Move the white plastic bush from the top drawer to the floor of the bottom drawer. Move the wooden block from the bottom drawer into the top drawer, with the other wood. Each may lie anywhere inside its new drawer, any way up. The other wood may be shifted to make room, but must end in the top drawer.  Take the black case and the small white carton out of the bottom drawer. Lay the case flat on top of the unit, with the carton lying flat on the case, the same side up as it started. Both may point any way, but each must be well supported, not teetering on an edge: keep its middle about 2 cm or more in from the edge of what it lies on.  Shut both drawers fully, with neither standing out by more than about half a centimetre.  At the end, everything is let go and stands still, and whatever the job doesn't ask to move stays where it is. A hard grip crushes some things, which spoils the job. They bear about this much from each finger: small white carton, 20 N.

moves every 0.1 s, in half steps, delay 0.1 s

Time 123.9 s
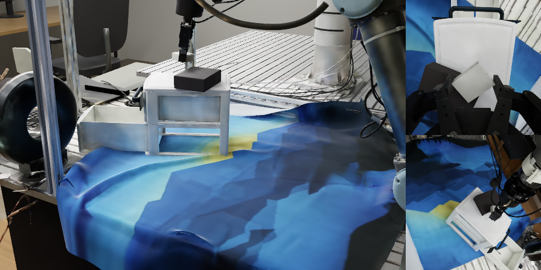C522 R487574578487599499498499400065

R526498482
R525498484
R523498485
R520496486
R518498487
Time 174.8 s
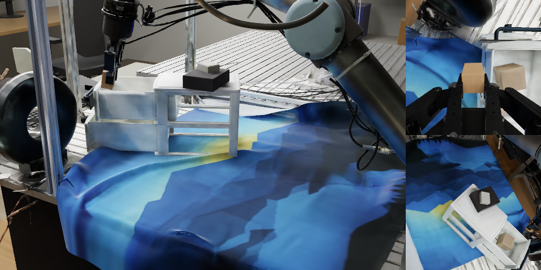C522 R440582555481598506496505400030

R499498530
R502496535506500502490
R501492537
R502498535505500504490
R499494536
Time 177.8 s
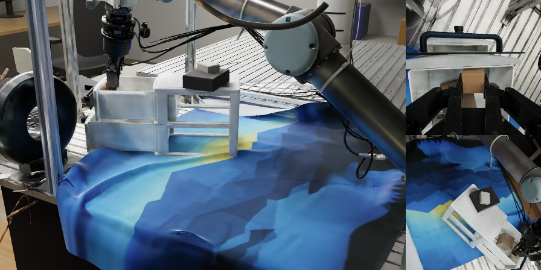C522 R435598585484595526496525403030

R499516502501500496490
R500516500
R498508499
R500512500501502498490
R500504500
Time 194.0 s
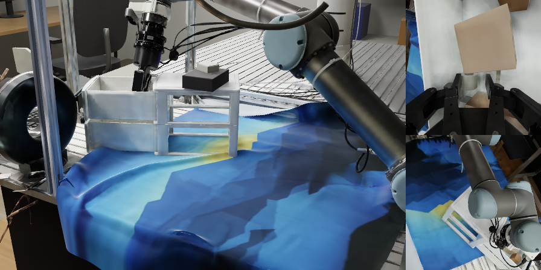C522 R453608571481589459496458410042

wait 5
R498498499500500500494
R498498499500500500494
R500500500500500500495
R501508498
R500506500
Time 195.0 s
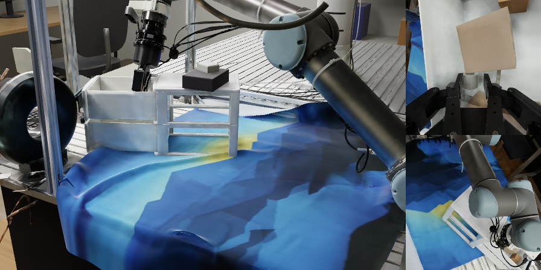C522 R453608571481589459496457410036

R500500500
R500500500
hold
hold
hold
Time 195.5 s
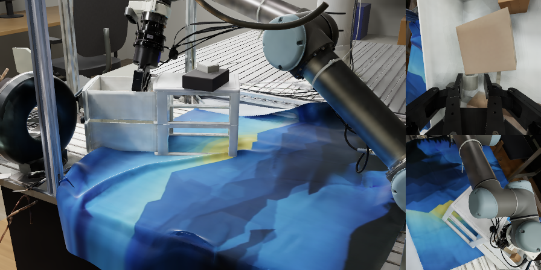C522 R453608571481589459496458410036

hold
R500502500
R500504500
hold
hold
hold
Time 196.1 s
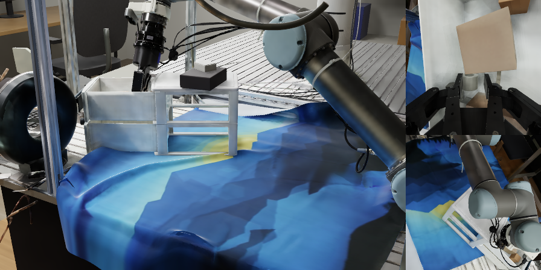C522 R452608571481589459496458410037

R500498500
R500496500
R500494500
hold
hold
hold
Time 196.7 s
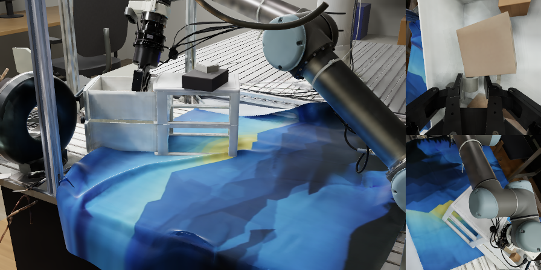C522 R452608571481589459496458409037

hold
hold
R500502500
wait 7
R500502500
hold
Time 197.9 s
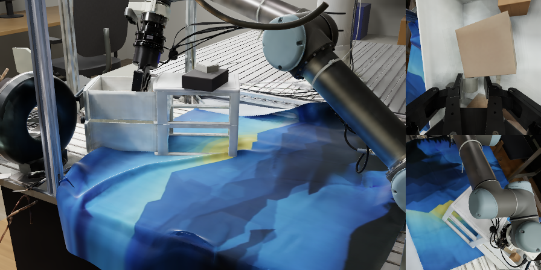C522 R452608571481589459496458410037

hold
R500502500
R501502503504500500500
R502500507509500499500
R503500510511500500500
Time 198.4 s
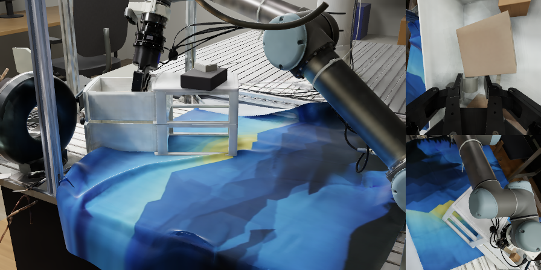C522 R453608572482591462496461408037

R501500509509500499500
R500500506509500499500
R500500506509500499500
R500500506508500501500
R502500507506500500500
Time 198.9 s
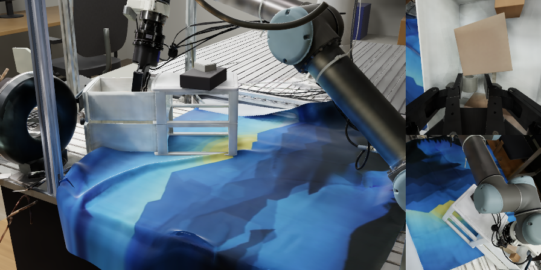C522 R452608573482593468496466406037

R502502507506500500500
R502502507507500498500
R502500507509500499500
R500502506507500498500
R500502506506500500500
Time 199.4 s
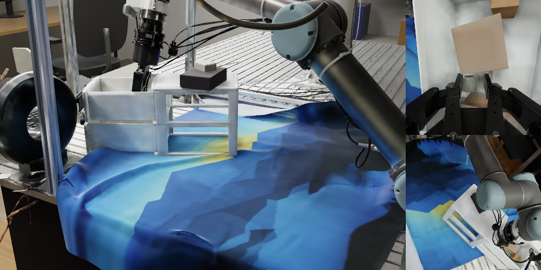C522 R453608574482595473496472404037

R500502506506500500500
R502502507506500500500
R502502507507500498500
R502502507507500498500
R500502504
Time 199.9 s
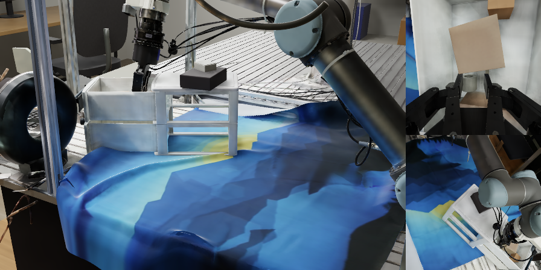C522 R452607576482596478496477403037

R501502503
hold
hold
R500500500
hold
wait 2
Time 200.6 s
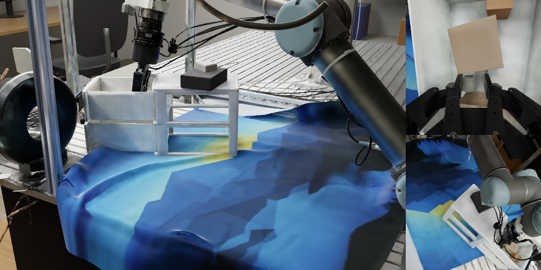C522 R453607576482596479496478403037

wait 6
R501494496498498495500
R502486490494498489500
R503492486485498494500
R501500485480500501500
R502504488478502507500
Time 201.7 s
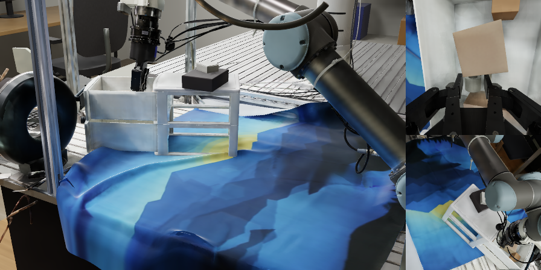C522 R453607574486595471496470405037

R501498492481502506500
R504504491483502504500
R501504492486500503500
R503504493489502502500
R501498496490502503500
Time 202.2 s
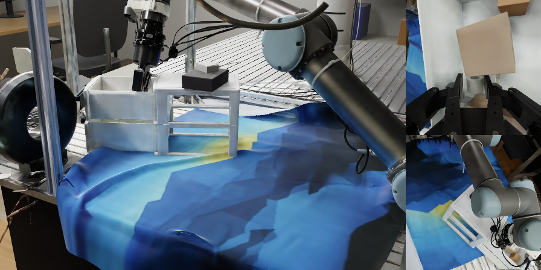C522 R453607571482590459496458409037

R501500496493502502500
R500496500
R500502500
R502506501
R502502501
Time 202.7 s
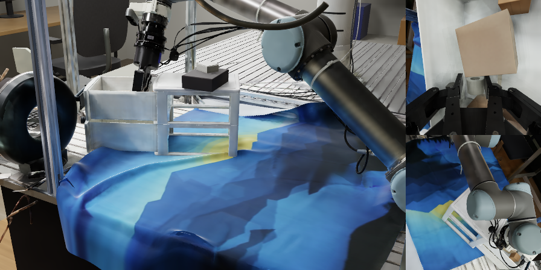C522 R453609571482588456496455411037

R502498501500498500500
R502498501
R501500503
R502506501
R502500501
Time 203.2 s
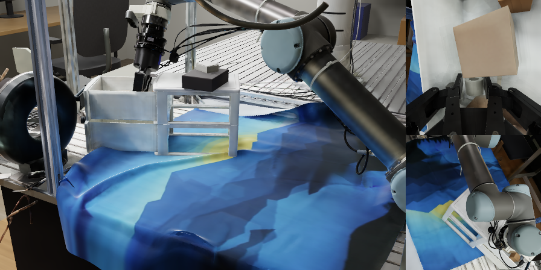C522 R453610571482588456496455411037

R502502501
R502500501
hold
hold
R502494501
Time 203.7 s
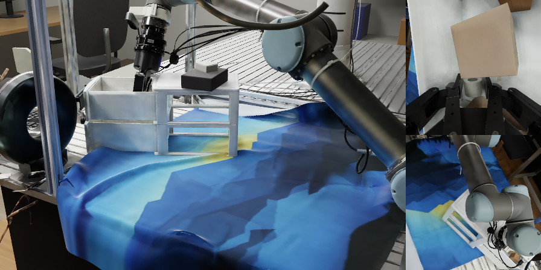C522 R453611571482588456496455411037

R502494501
R502496501
hold
hold
R499498502498500499464
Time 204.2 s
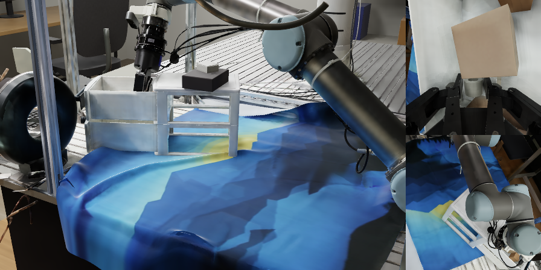C522 R453610571482588456496455411037

R499500502498500499464
R500502500498500499465
R501506498500500500471
R501502498501500498471
R500502500501500498471
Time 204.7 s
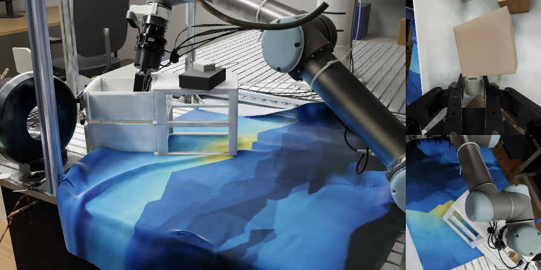C522 R453610571482588456496455411030

hold
R501504498
hold
hold
hold
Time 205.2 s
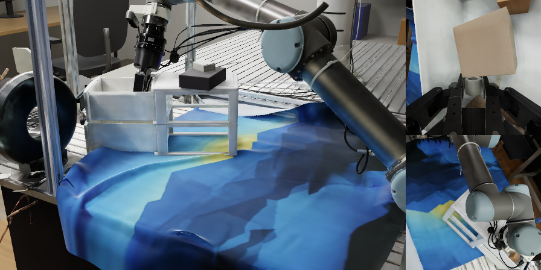C522 R453610571482588456496455411030

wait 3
R497482503506500502490
R492460510513502505490
R489436517526502504490
R490426522535502503490
R486424525540502502490
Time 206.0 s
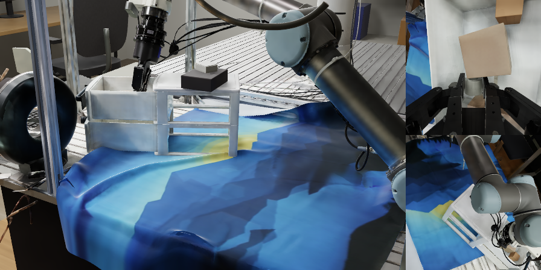C522 R452602574480593469496467406030

R482422525539502504490
R472426528536502507490
R465430530534502511490
R467440526528500511490
R474452518522500509490
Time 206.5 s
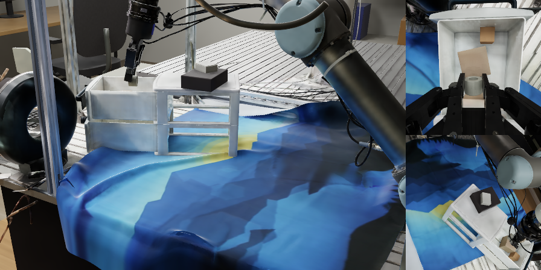C522 R446586580474597496496495400030

R486472510513500505490
R494488504
R500494500
R500494500
R500494500
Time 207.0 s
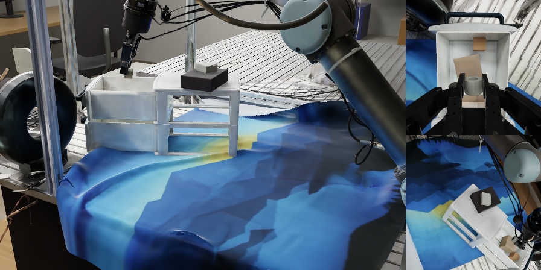C522 R444584581472596501496500400030

R500494500
hold
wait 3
R488500504501500503490
R476500506502500505490
R465500508503500508490
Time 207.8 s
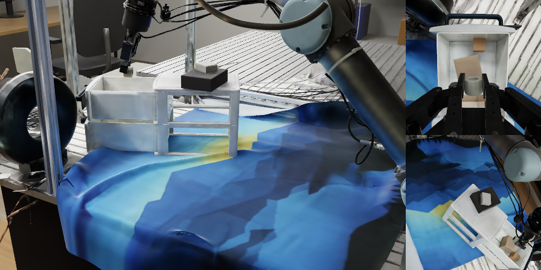C522 R443582582471596502496501400030

R466504506503500508490
R474504505502500505490
R476506506503500503490
R474504507504500506490
R467506509506500507490
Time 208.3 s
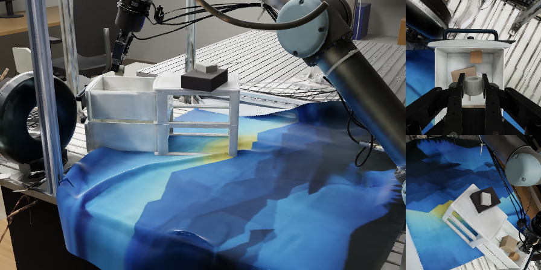C522 R435582584466594505496504400030

R467504507505498508490
R467500509503498508490
R467504509503498508490
R467502509503500508490
R477506504
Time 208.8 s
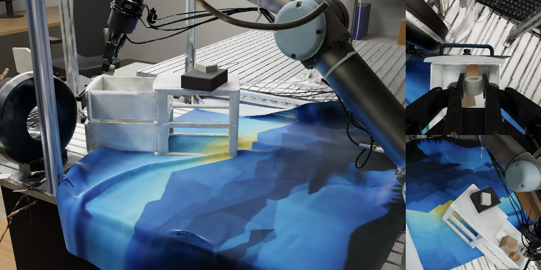C522 R429582585460591508496508400030

R479508505503500503490
R474508505502500505490
R467506509503500508490
R467506509503500508490
R466508506503498508490
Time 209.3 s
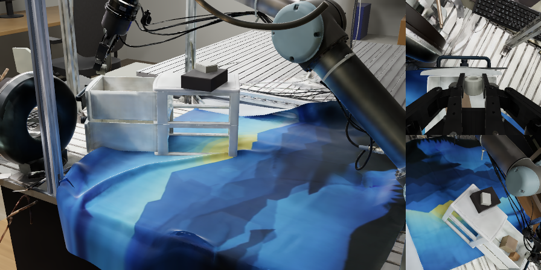C522 R423582587456589511496510401030

R466506506503498508490
R466506506503498508490
R475508503
R475506503500500504490
R473510505500500506490
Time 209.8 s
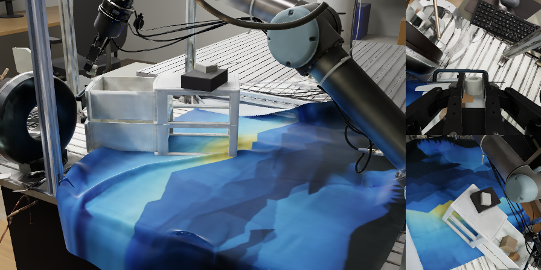C522 R416582588451586513496512401030

R466514506501500509490
R466512504501498509490
R468514505502498507490
R468514505502498507490
R467512507502500507490
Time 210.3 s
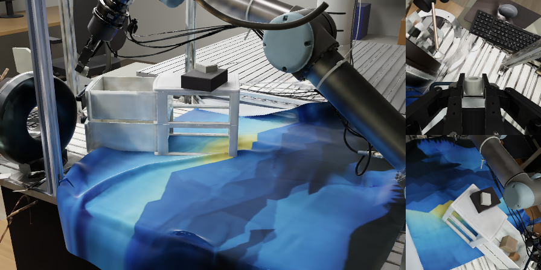C522 R409584589445583513496513401030

R476510502
R480516501501500503490
R485518501
R484522502501498503490
R486522503
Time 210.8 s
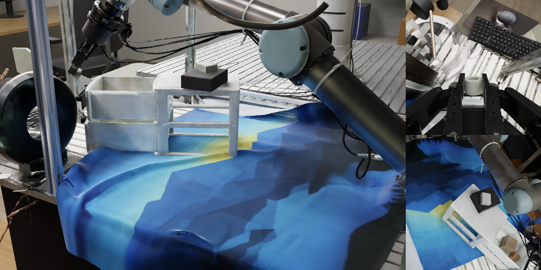C522 R405586590443581514496514401030

R485520501499498504490
R488516504
R489518502
R490512503
R493516502
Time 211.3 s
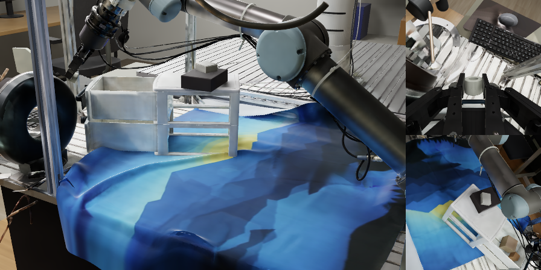C522 R402589590441580513496514401030

R496516500
R497516501
R497516501
R498516499
R498514499
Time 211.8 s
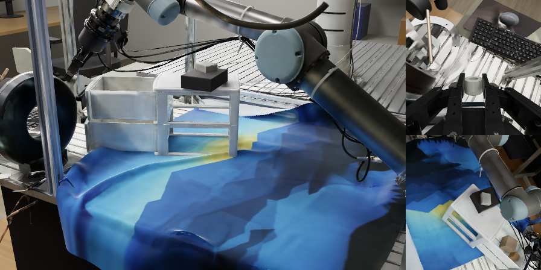C522 R401591590442580513496514401030

R500514500
R499510502
R500508500501502498490
R500506500
R500508500
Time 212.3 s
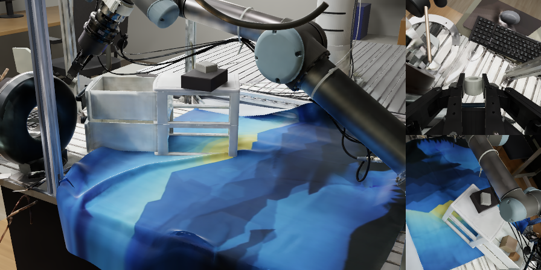C522 R401592590442580514496514401030

R500512500
R499510502
R499512502
R499506502
R500508500499500497490
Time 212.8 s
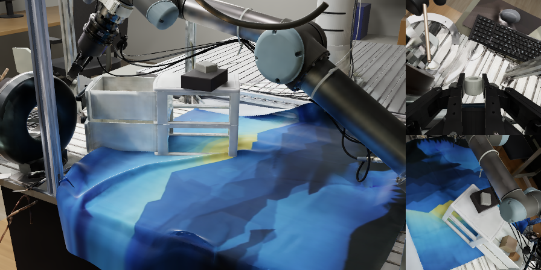C522 R401594590442580514496514401030

R500510500
R499508502
R500510500
R500508500
R500506500
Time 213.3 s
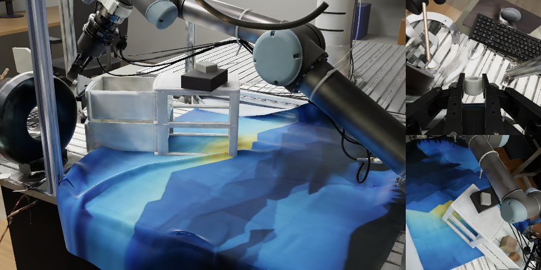C522 R401595590443581514496513401030

hold
hold
hold
hold
R511506498500500496490
R525508497499500491490
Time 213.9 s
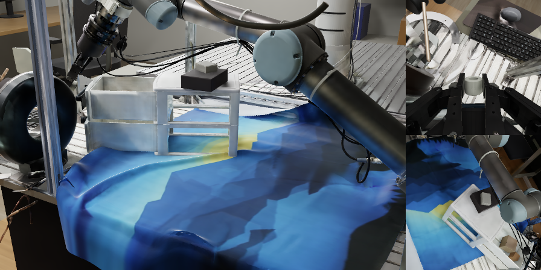C522 R402596590444582513496513401030

R529508496500500489490
R529498496501498492490
R530500494499500491490
R533498493500500489490
R534500496500502489490
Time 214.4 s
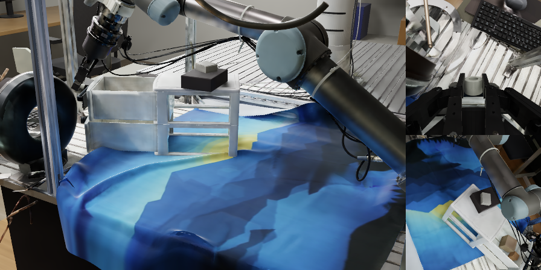C522 R409597589452587513497513401030

R532498495499500491490
R533498493499500491490
R533498493499500491490
R534498496500502489490
R533498491497502490490
